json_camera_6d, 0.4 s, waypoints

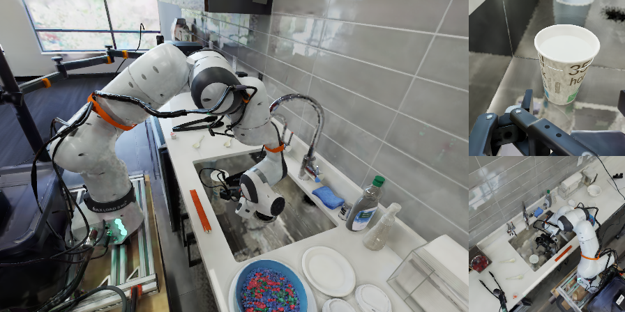R -23 145 1064, -50 -7 86, 84 -26 47, 88. Camera 657, 5 -83 -56
{"arm": {"position": [-0.023, 0.145, 1.064], "rotation": [-0.190, -0.962, -0.194, 0.844, -0.261, 0.469], "gripper": 0.088}}

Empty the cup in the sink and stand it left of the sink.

{"arm": {"position": [-0.031, 0.151, 1.085], "rotation": [-0.191, -0.962, -0.193, 0.845, -0.261, 0.467], "gripper": 0.088}}
